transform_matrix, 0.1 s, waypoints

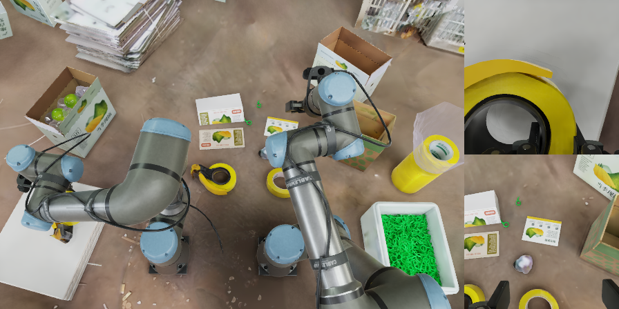R 371 -266 421, 46 -1 -89, 0 -100 1, 87. L 182 563 141, 0 0 -100, 100 -2 0, 29. Camera -231 -43 1269, 46 1 -89, 1 -100 -1
right matrix: 0.890 -0.002 0.457 0.371 0.000 -1.000 -0.006 -0.266 0.457 0.005 -0.890 0.421; gripper: 0.087
left matrix: 0.016 1.000 0.001 0.182 1.000 -0.016 0.002 0.563 0.002 0.001 -1.000 0.141; gripper: 0.029

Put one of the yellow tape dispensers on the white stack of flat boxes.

left matrix: 0.008 1.000 0.000 0.141 1.000 -0.008 0.002 0.558 0.002 0.000 -1.000 0.134; gripper: 0.000
